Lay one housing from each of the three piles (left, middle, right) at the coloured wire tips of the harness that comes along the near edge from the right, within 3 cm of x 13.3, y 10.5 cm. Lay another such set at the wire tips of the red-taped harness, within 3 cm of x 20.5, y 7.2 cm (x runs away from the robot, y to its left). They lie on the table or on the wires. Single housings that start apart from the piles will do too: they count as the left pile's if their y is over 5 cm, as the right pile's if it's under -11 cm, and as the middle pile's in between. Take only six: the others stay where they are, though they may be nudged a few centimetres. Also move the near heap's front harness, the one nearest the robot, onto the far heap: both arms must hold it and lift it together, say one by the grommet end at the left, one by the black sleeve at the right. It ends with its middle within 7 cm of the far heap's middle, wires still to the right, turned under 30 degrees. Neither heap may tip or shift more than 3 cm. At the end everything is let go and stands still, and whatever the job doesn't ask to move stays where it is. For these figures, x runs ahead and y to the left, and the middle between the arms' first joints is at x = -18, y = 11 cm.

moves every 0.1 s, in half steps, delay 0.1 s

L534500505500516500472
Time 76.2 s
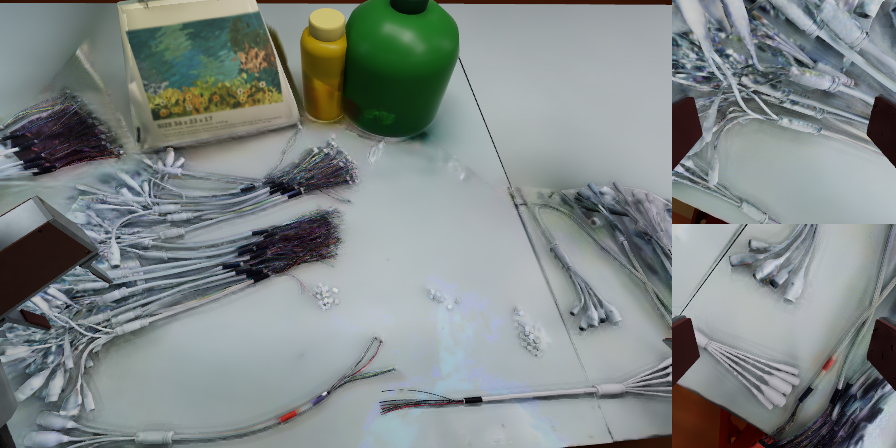C560 R630612280498597523571485568084e669600225 L416620286501600502570498571076e438598229

L573502516500532500472
L605502520500544500489
L627502522500554500500e520500502
L637502524500558498500e512498505
L637504522500560498500
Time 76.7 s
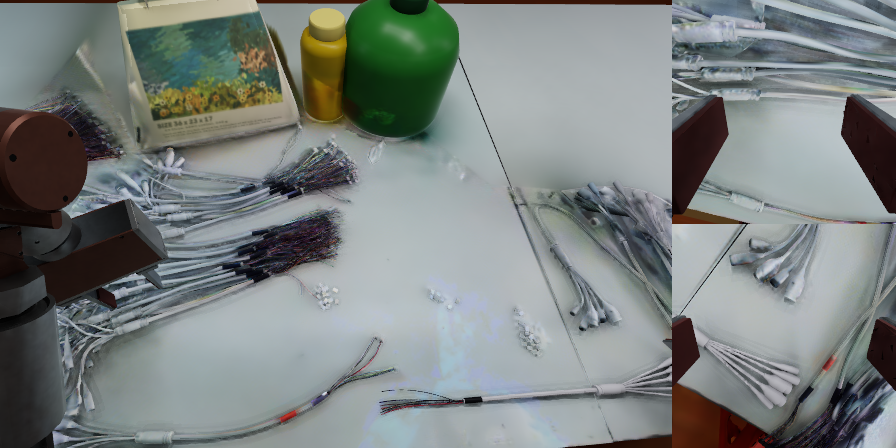C560 R630612280498597523571485568084e669600225 L441620290500600501593500537057e443597230

L635510524502560500500
L637514524500558500500
L637516522500558500500e502476532
L637518522500558500500e493468540
L633518524500560500500
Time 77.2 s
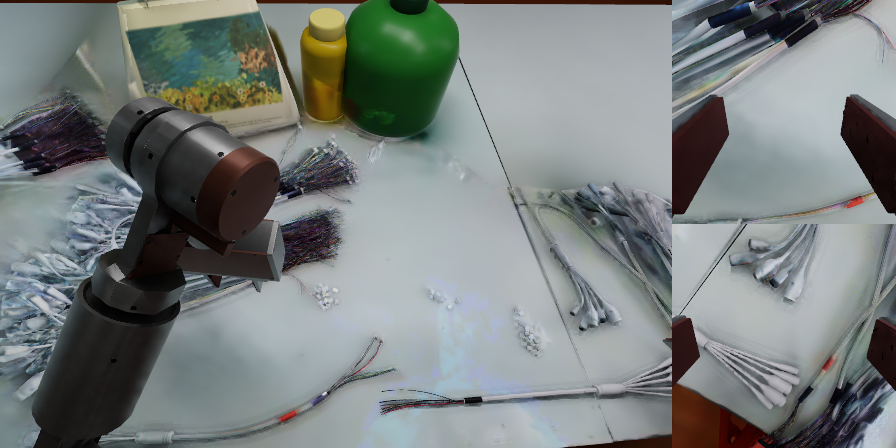C560 R630612280498597523572485568084e669600225 L476625296499600500598501481057e449592235

L633518524500558500500
L627522522500542500500
L619524519500528498500e531446538
L581530512500514498500e506460533
L547530510
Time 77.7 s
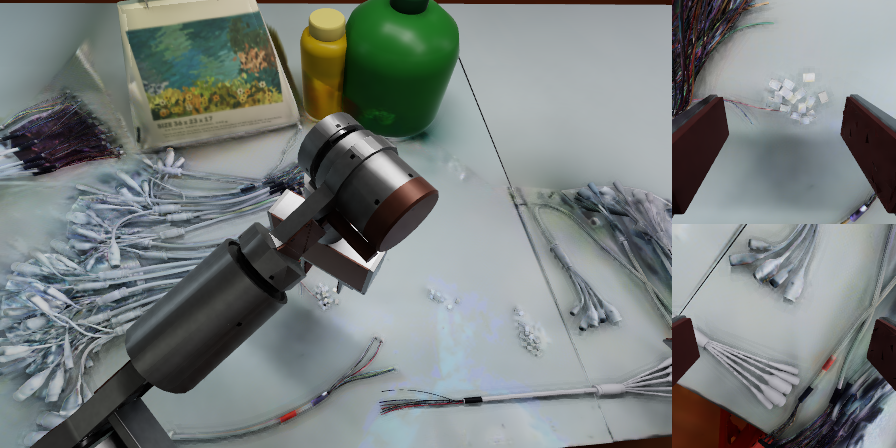C560 R630612280498597523572485568084e669600225 L507633301498600501585502447057e455582243

L522520504
L510502501e498496504
L508498501e496494506
L508498501
L508498501
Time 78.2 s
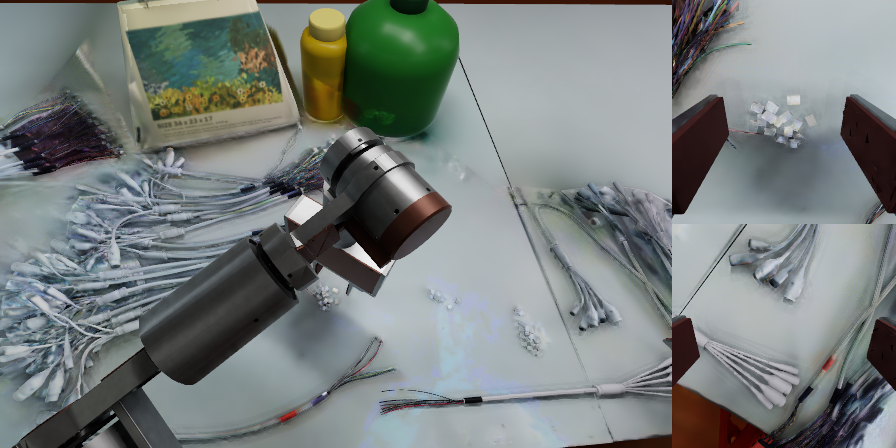C560 R630612280498597523572485568084e669600225 L508635301498600500585502447057e455580245

L508498501
L506498500
hold
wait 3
R473512508496494500494 L502510500500502500494
R449522514490488497494 L506520502500506500494
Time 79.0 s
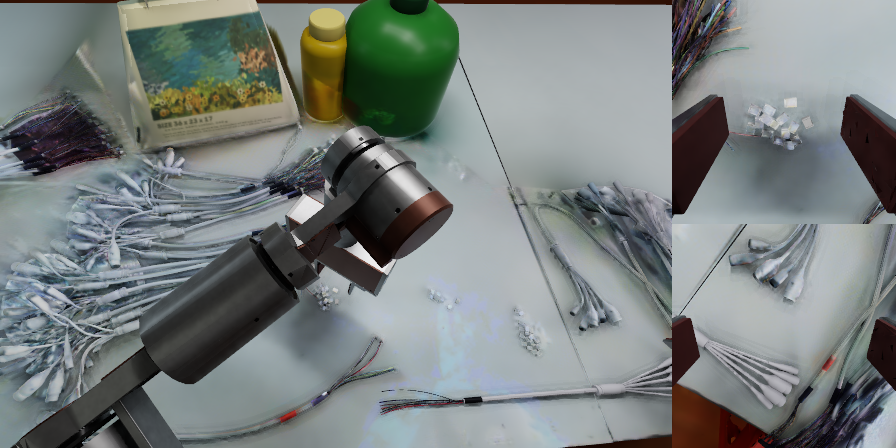C560 R627614281498598521570487570080e665600228 L509636302499600501584501446053e454579245

R424532520486482497488 L508524503500508500488e483490513
R406538527484478497488 L506526502500506500488e479488516
R397542530482478497488e436490555 L502522502500504500488
R393544530482476497488e434486555 L502520502500502500488
R406546527484478497491 L502518500500500500488
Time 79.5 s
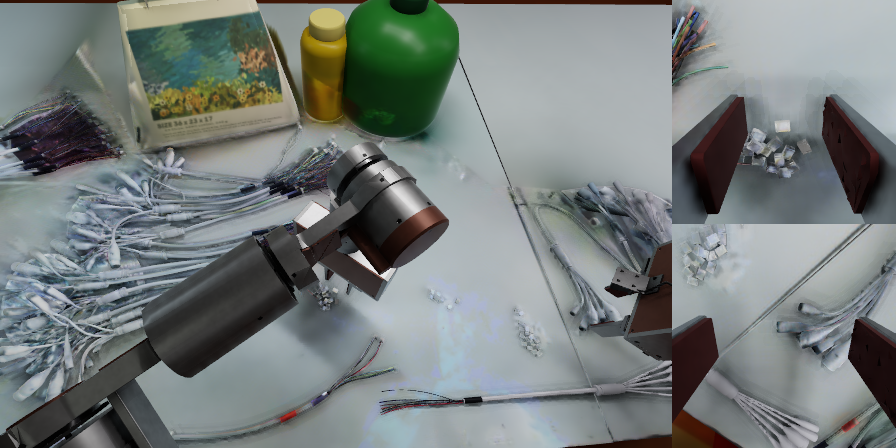C560 R602626288499600504554497584059e651599238 L511642302499600501582501443031e453578247

R416546522486482497495 L502514500500500500488
R447542514494490498500 L500512500500500500488e492496505
R473538508 L500508500500500500492e489494507
R490522503 L494504496
R498504500 L493502491
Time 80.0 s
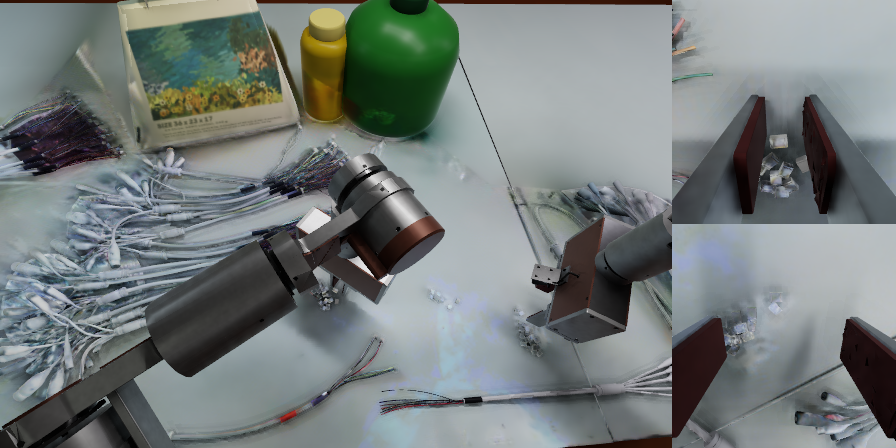C560 R592634291500600500548500588057e642599242 L511644302500600501582501443017e452579247

L494502494
L496500496
L498504496500500500494
L500506498500500500494
L500504500500500500492
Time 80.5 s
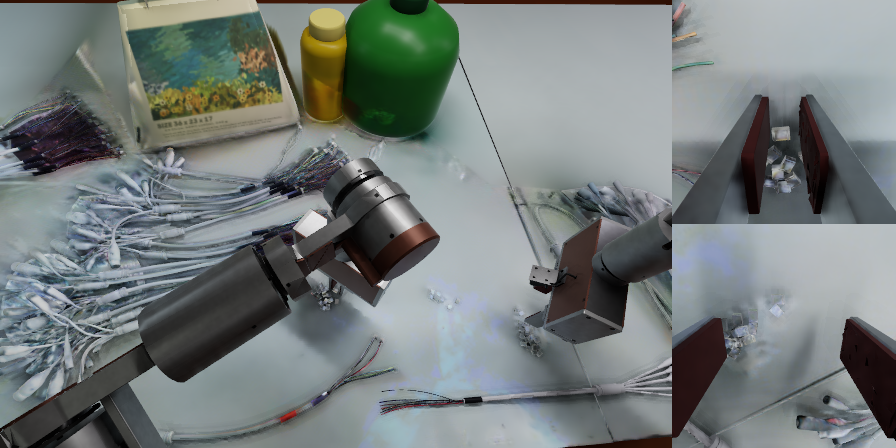C560 R592634291500600500548500588057e642599242 L510644301500600501582501442014e450580246

L498502500500500500495
L502500498500500500495
L502496498500500500495
L500500500500500500495
L498500500500500500504
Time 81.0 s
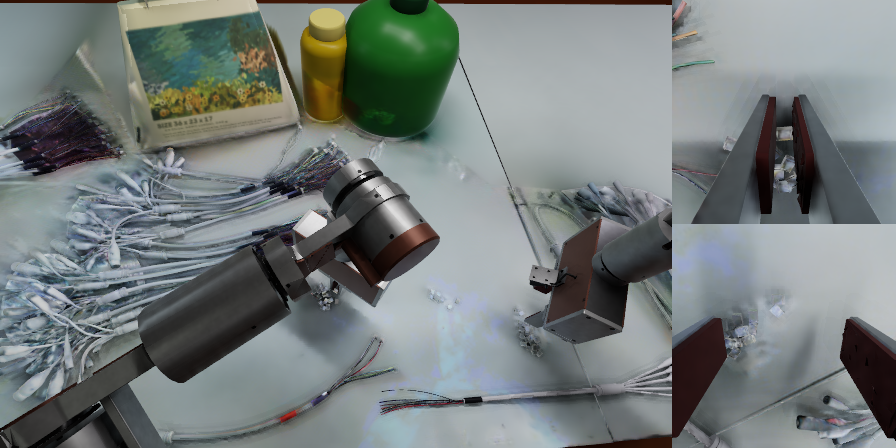C560 R592634291500600500548500588057e642599242 L510644301500600501582501443008e450580247

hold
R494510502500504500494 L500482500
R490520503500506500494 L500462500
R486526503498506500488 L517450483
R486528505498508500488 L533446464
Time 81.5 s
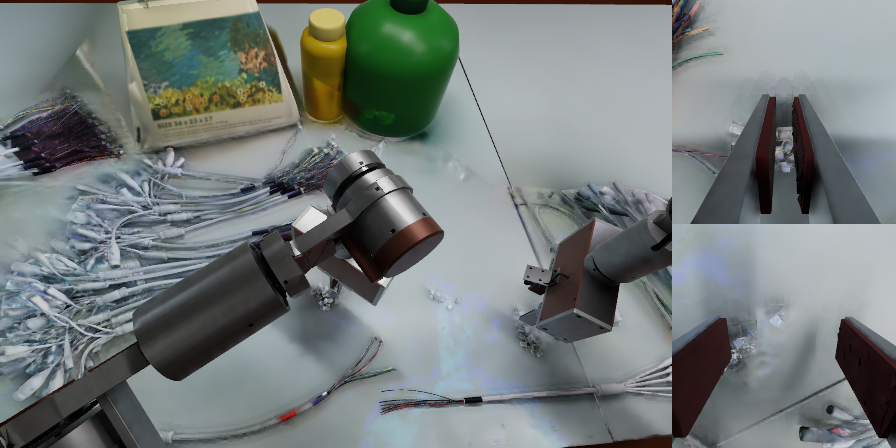C560 R590638292500600500552500586044e641600241 L512636298499600501582501443004e453580246

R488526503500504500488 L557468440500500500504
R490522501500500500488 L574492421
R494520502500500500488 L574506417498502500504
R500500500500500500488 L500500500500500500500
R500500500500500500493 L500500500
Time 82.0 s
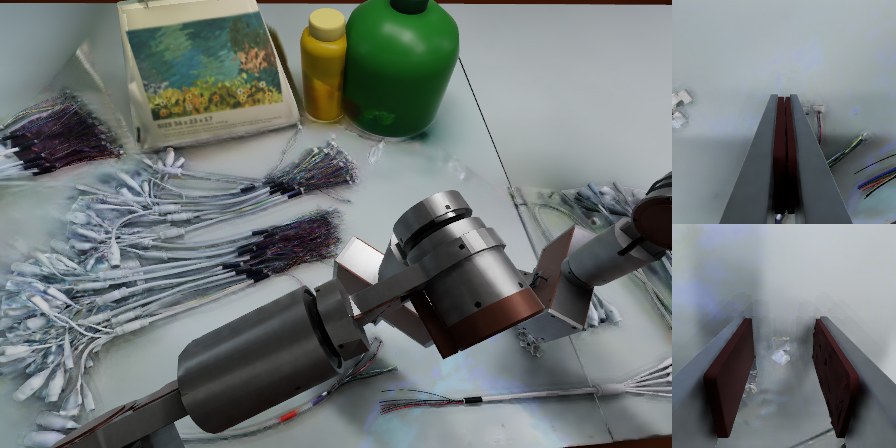C560 R588642292500600500553500585023e639601240 L523634286499600501582501443000e460581242

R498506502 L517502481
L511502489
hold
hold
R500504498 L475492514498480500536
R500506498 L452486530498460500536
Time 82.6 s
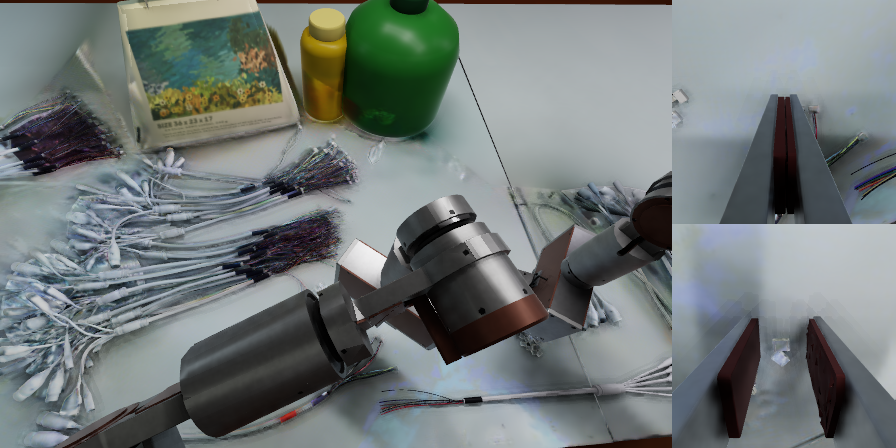C560 R588643292500600500553500585022e639601240 L522633286499600500588501453026e458582242

R500508500 L433496541500448500519
R500508500 L422506548500440500500
R500506500 L443520534500460500500e457504509
R500504500 L469530518500482500500e461500509
R500502500500500500494 L485518509500492500500
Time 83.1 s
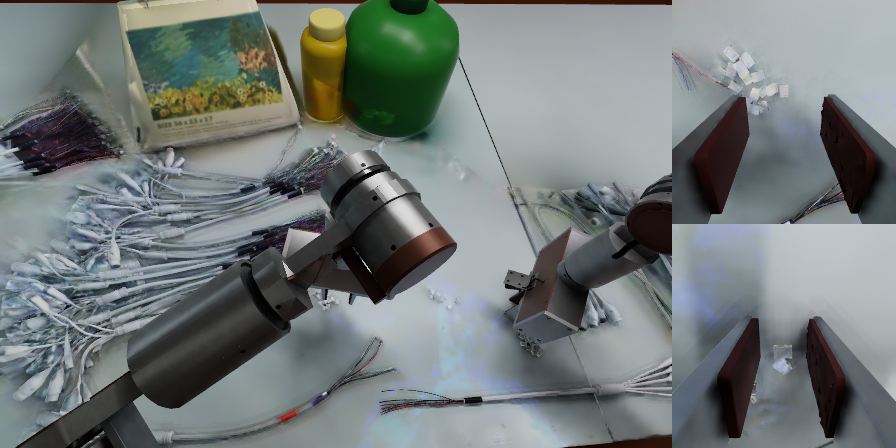C560 R588644292500600500553500585022e639602239 L508636294499600500599501486036e451583243

R500502500500500500494 L496504502
R500502500500500500489
R500502500500500500494 Le494494506
R496500498500500500493 Le494494506
R498496500500500500493
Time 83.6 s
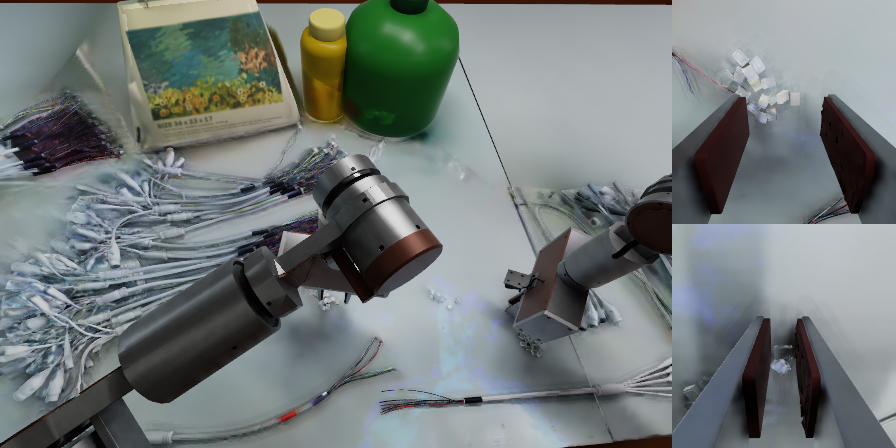C560 R588644293500600500553500585007e639601240 L508637295499600500599501487036e449584244

R500500500500500500495
R500500500500500500495
R500500500500500500495
R500480500500500500504 L500500500500472500494
R500460498 L500502500500444500494
R479450488 L500502500500438500500
R458446477 L500502500500436500500e504504494
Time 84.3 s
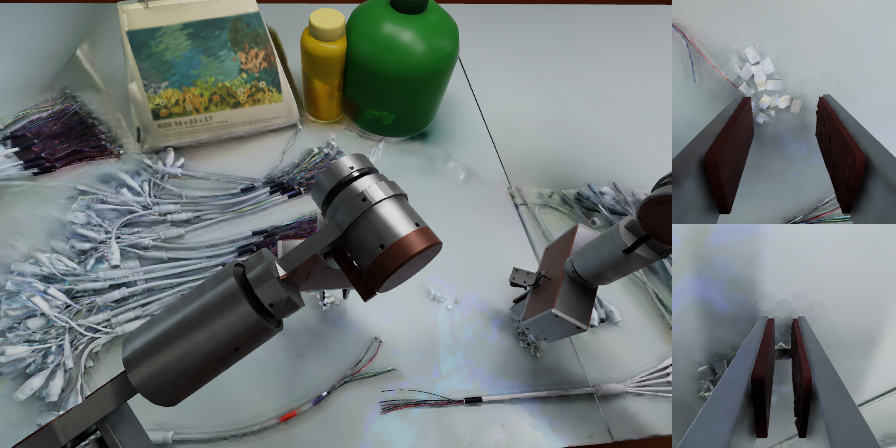C560 R586638291500600500553500585007e636601241 L507636295499600501598501521031e451585242

R427468458 L502502500500438500500e498500500
R404492445 L500502500500438500500
R396500438 L500502500500438500500
R395500436 L500502498500438500500
R395500436 L500502498500438500500e496500502
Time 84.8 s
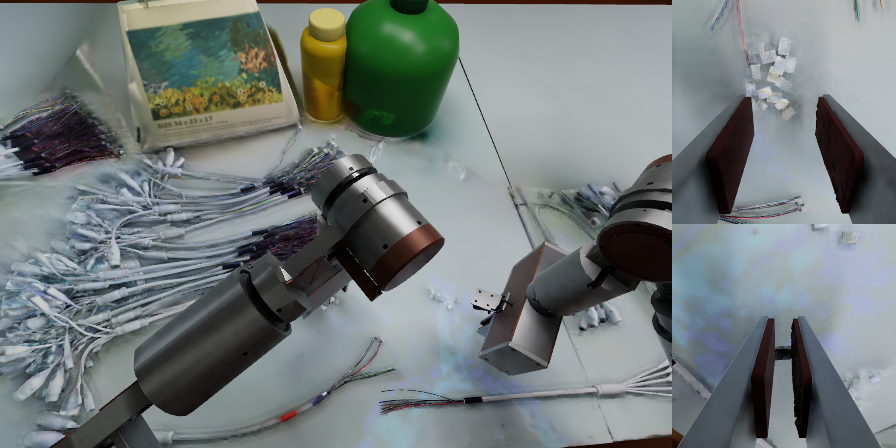C560 R560634276500600500553500585007e617601239 L507637295499600500562501579031e454587239

R396498438 L502502498500438498500e489498507
R396498438 L500500500500438500500
R395498436 L500502502500438500500
R404504443 L502502500500442500500
R414510449 L500502498500446500500e496498504
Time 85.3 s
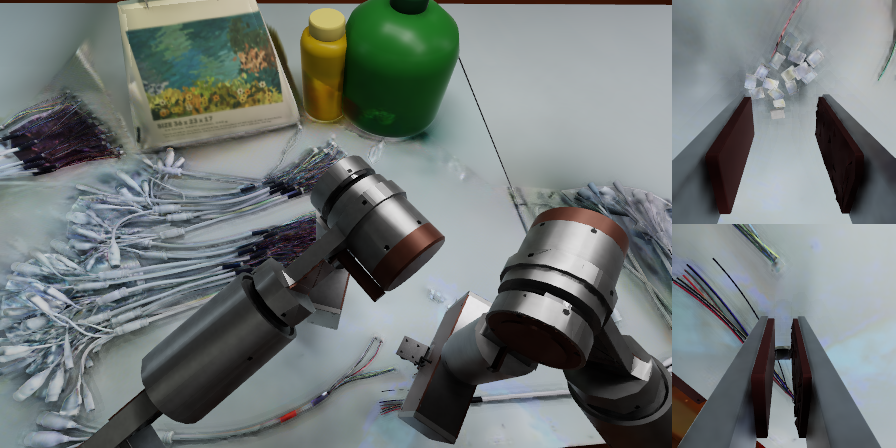C560 R533634260500600500553500585007e599601233 L507638295499600500506500600031e456587238

R444528466e475498486 L502500498500470500500e475492518
R471546482e502506494 L500500500
R488536493
R496522498
R500512500500500500514 Le475488518
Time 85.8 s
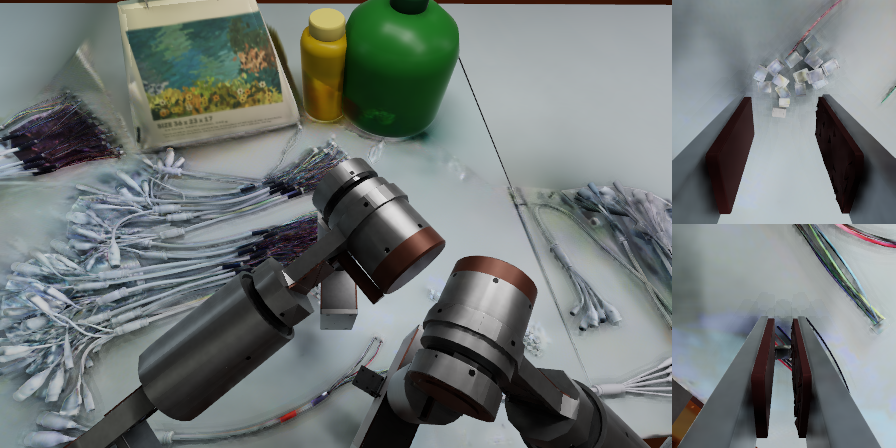C560 R526642256499600500552501585011e595601230 L508638295499600500499500600031e454587239

R502504500500500500508 Le470486522
Re509498511 L496500502
Re507496513
hold
hold
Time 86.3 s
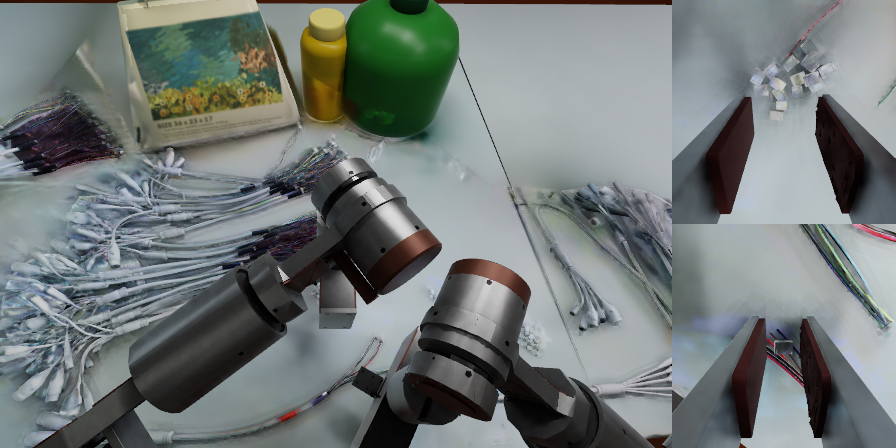C560 R527642256500600500553500585016e596601231 L507638295499600500499500600031e452586241

hold
hold
hold
hold
hold
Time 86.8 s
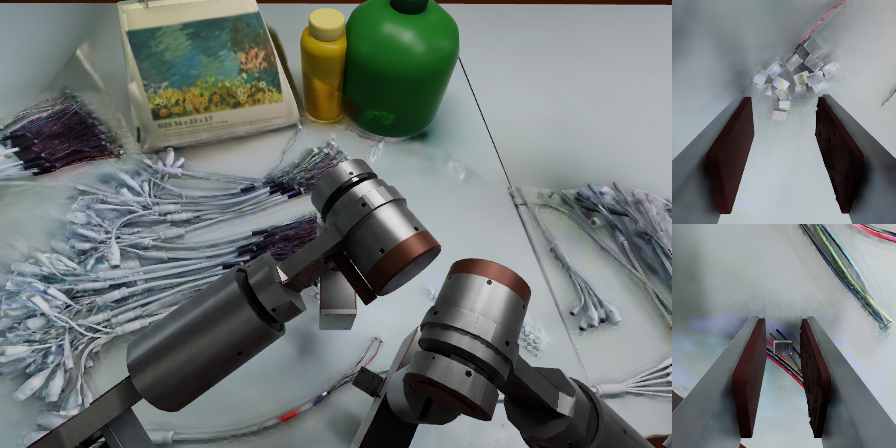C560 R527642255500600500552501585016e597601232 L507638295499600500499500600031e451586241

R506474502 L502510500500500500494
R512448507 L504518500500500500494
R550456530500516500505 L504520500500500500490
R588472551500534500505 L502518500500500500492
R608488562500540500513 L500514500
R615498567500542500511e587510521 L500512500
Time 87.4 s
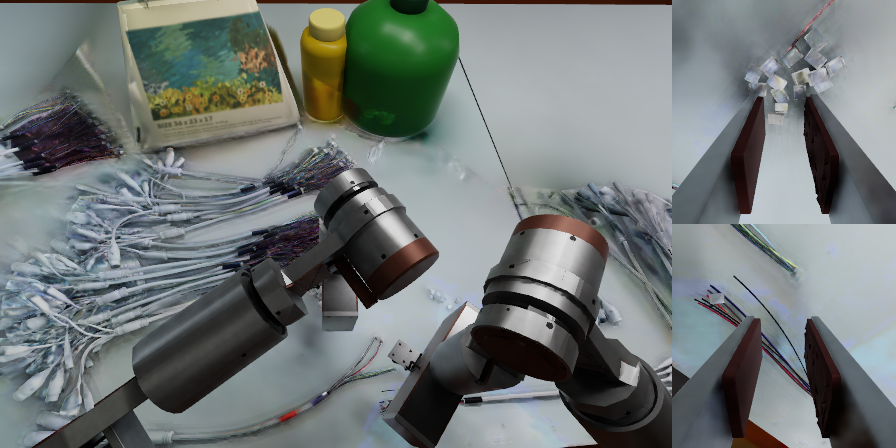C560 R543633265499600500568501573028e605601236 L508642295499600500498500600019e451586241

R619502567500544500508e587508517 L500506500500500500494e490496505
R619502565500542500505 L500502500500500500494e489496507
R617502565500542500500 L498500500500500500491
R617500565500544498500 L498500500500500500492
R612504561500536498500 L500500500500500500495
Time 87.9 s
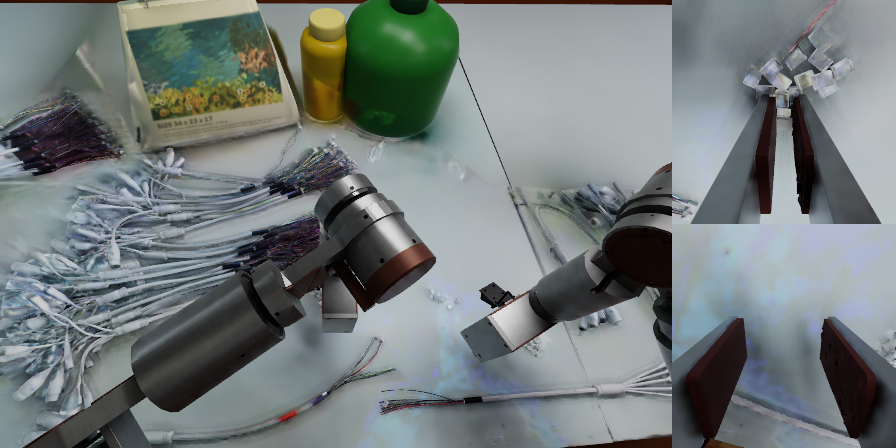C560 R574633283499600500592501539036e624603238 L508643295499600500498500600006e450586241

R600506556500526500500 L500500500500500500495
R569520537500514500500
R539532521
R516520507 L500500500500500500504
R504504500
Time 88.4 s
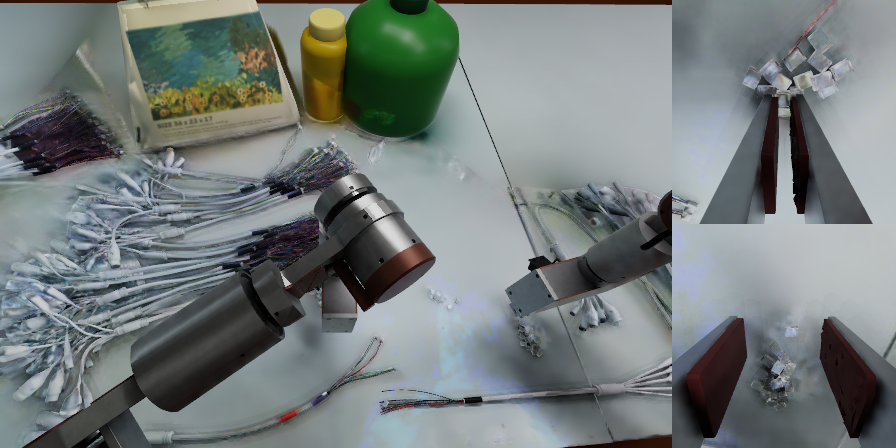C560 R590638292499600500596500527036e635602238 L508643295499600500498500600005e450586242

hold
hold
R500512502500490500494 L500482500
R500522502500480500494 L500462500
R502524500500486500488 L517450487
R502522500500494500488 L532446474
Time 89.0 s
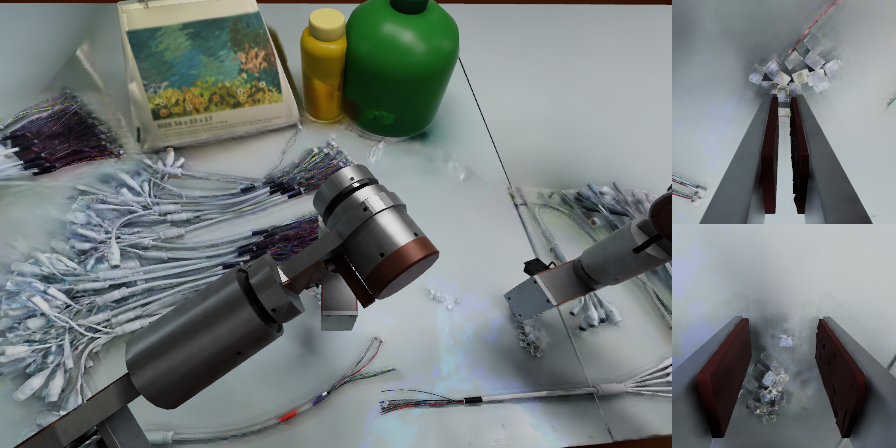C560 R590642292499600500593501537023e637603237 L510635293499600500498500600005e453585241

R500516500500498500492 L560470450
R500512500 L581496434
R500506498 L583508432
R502502494 L575512437e531496492
R502502494 L549530458
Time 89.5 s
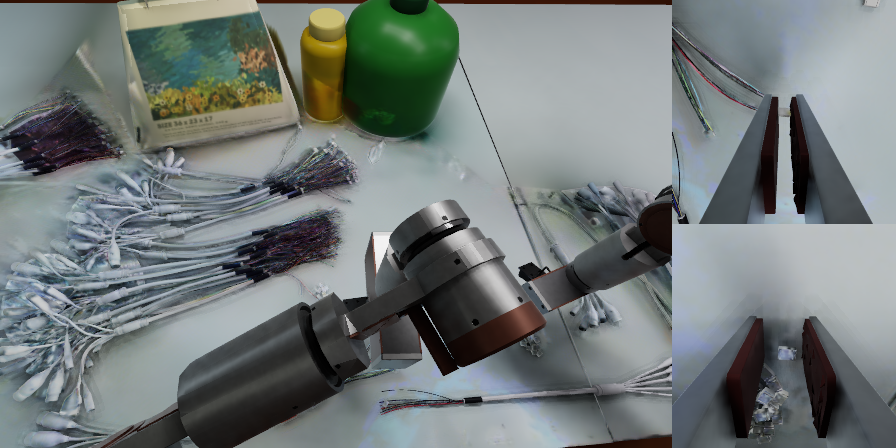C560 R590644291499600500593501538018e638604236 L528634278499600500498500600005e461585238

L524546480
R500502498500500500494 L511538491
R500504500500500500494 L502526496
R500502500500500500492 L500514500500500500514
R500500500500500500492 L498504500500500500510
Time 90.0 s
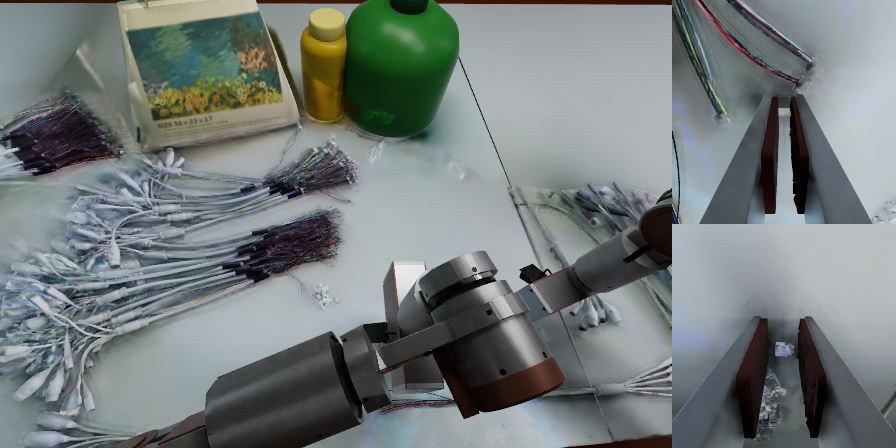C560 R591644291500600501593500537008e638604236 L531642276499600500498500600015e463586237

R500500500500500500495
R500500498500500500495
R500500498500500500495
R500500500500500500495
R500500500500500500504
hold
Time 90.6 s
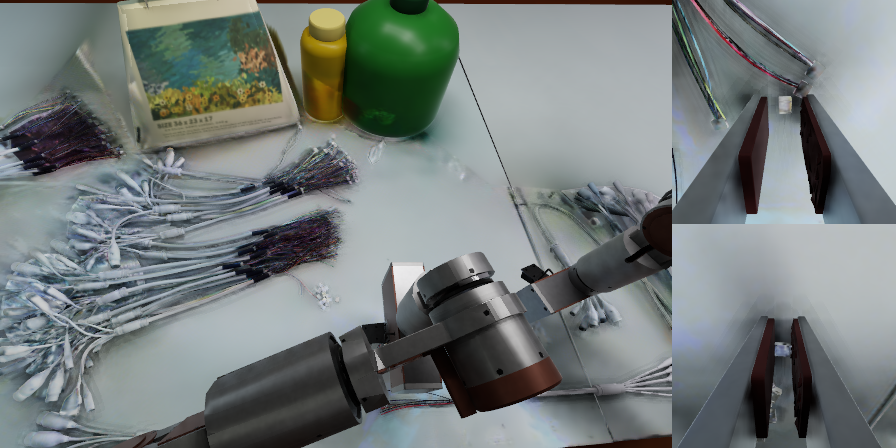C560 R591644291500600501593500537007e638604236 L531642276499600500498500600016e462586237

R500480500 L498476502
R500458500 L496452504500498500500
R476448494 L470452530500486500513
R453444484 L442458554500476500513
R420466474 L423476568500472500512e482508499
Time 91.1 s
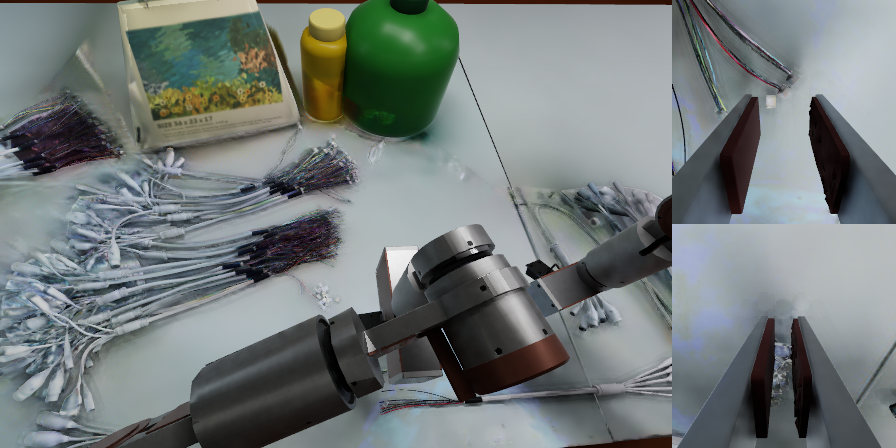C560 R584634288500600500593500537007e630602239 L522632284499600500486499599031e460584240

R394490468 L412494576500472500508e482512495
R382498463 L417506568500472500500
R383498461 L427508563500476500500
R383498461 L451518542500488500500
R384498463 L474528522e494510494
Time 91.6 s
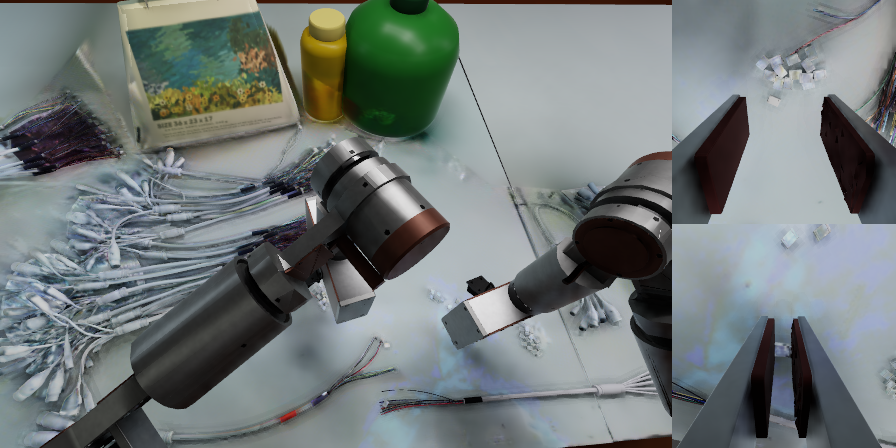C560 R553634278500600500593500537007e610601238 L504635299499600500468499595036e454585241

R392504466 L489520507e507510488
R398508466 L496506502
R434528477
R467548489
R488540495e510506499
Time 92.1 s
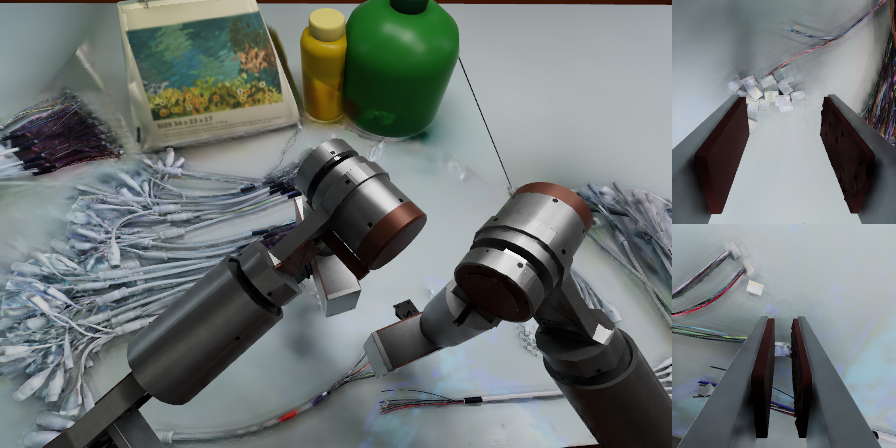C560 R535641272499600500593501538007e597599235 L503637299499600500468500595036e453586240

R500524498e516502507
R502512502500500500514
R500504502500500500508
hold
hold
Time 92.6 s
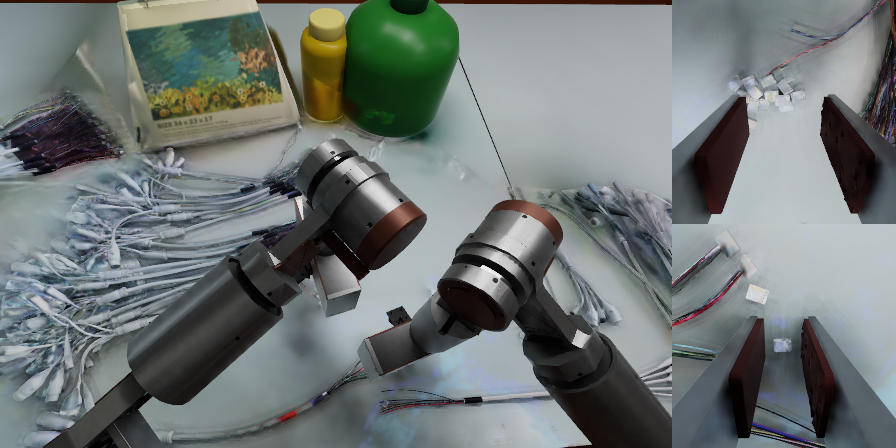C560 R535643272499600500593501537016e598600235 L503637299499600500468500595036e453586240

hold
hold
R504472502500506500500 L502510498500496500494
R508448507500512500500 L502522498500492500494
R538454533500538500514 L500526498500494500488
R566466555500566500514 L500524498500498500488
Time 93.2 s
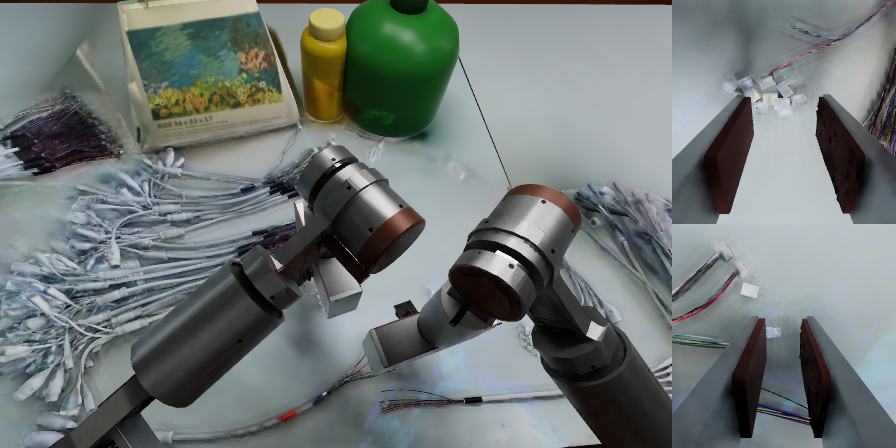C560 R538635275499600500597501523025e599599237 L504640299499600500465499594025e454587239

R579482564500574500511 L500518498500500500494
R583496568500574500506e541500519 L500512500e511506491
R581504566500570500500e541498519 L500506500500500500489e513504491
R581504564500568500500 L500502498498498500494
R555518544500538500500 L500500500500500500493
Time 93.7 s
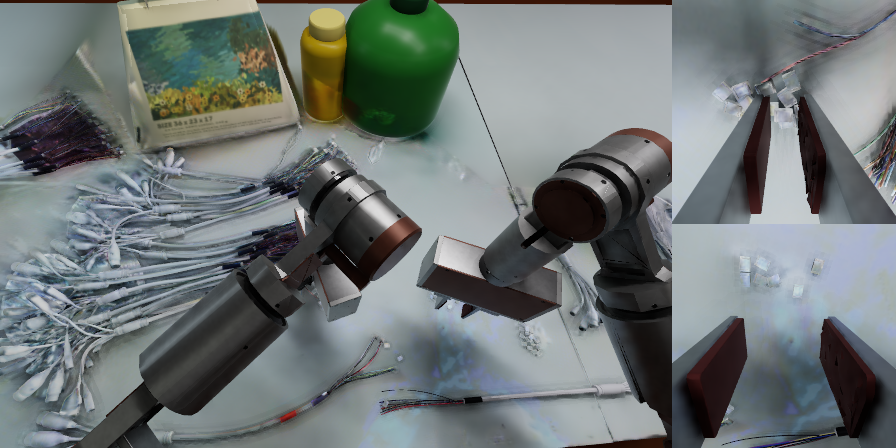C560 R560633293499600500589501455036e606598240 L503643299499600500465500594012e455588238

R530532524500506500500 L500500500500500500495
R515520509 L500500500500500500495
R504504502 L500500500500500500495
L500500500500500500495
L500500500500500500504
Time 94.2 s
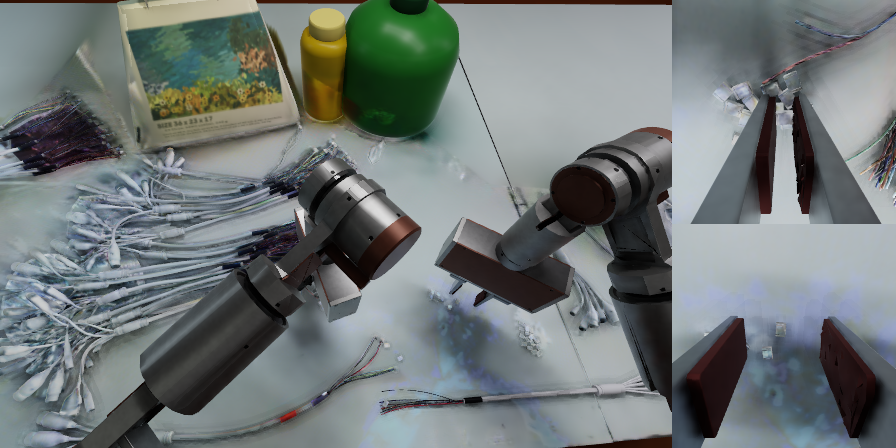C560 R564638296499600500588501452036e609599240 L503643299499600500465500594008e455588238

R500512500500514500494 L500480500
R498524500500530500494 L500458500
R498526498500522500488 L514450477500506500500
R498524498500510500488 L524450452500512500500
R498520498500504500495 L538472421500522500500
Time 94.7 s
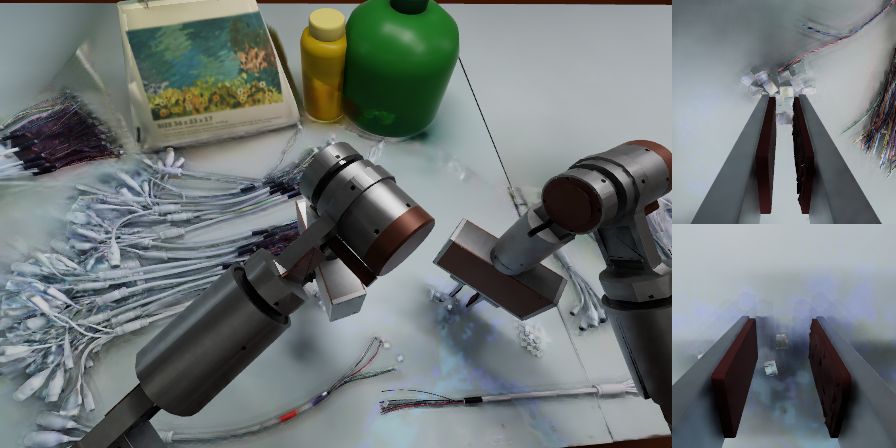C560 R564643296500600500579501439021e609601238 L507632292499600500471499596008e458590235

R498514498 L548496399500530500500
R500506500500500500494 L550506389500532500500e533546434
R500502500500500500494 L551506387500532500500e531540436
R500500500500500500490 L548512393498528498500
R500500502500500500491 L543516403498524500500
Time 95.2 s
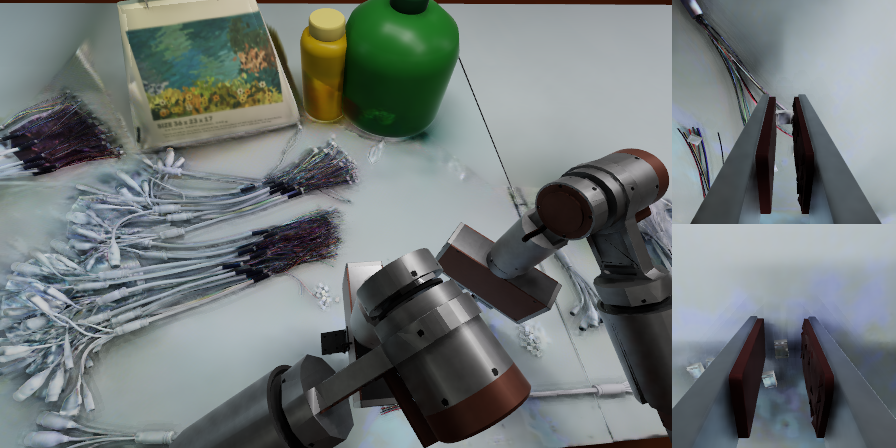C560 R564644296500600500579500439012e609601237 L519633266500600501497499600008e462597224

R498500502500500500493 L529536436498512500500
R500498500500500500495 L515552467
R498498500500500500495 L505540486e507520462
R500498500500500500495 L500526496e513514467
L500514496500498500514
